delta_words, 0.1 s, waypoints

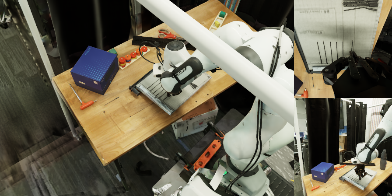R 103 1167 767, 0 100 -1, 69 -1 -73, 2. Camera 1234, -1 84 54, 100 1 0

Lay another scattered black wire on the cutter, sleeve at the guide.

R left 5 down 3 away 3 ccw 1 close 2
